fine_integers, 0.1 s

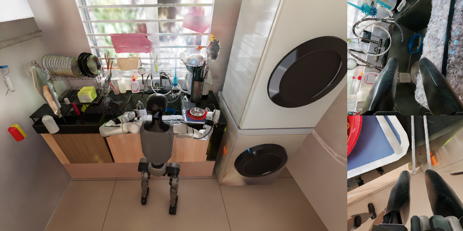R 301 -393 42, 59 -18 -79, -29 -96 0, 17. L 281 166 131, 83 -42 -35, -48 -23 -85, 28. Camera -713 -182 886, 79 9 -61, 12 -99 0
30081,-39251,4159,28519,-4250,9822,1743,28105,16603,13065,-16131,16655,-15164,2804

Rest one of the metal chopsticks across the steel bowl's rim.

30064,-38999,4048,28645,-4125,9631,1787,28099,16606,13036,-16134,16652,-15175,2866
